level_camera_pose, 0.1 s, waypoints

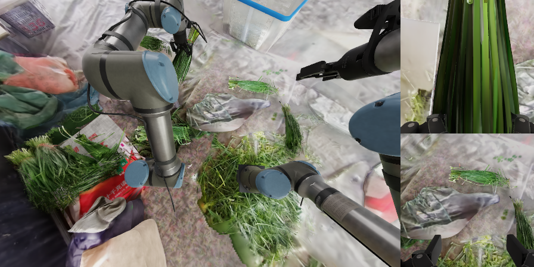R 381 330 298, 2 88 47, 100 0 -3, 88. L -122 582 704, 0 100 0, 96 0 -28, 66. Camera 946, -2 96 28, 100 2 0
R595583325502588547600500497088 L470645426500600500596500472066

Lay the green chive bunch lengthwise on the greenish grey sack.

R595582325 L500667422500600500575500434027
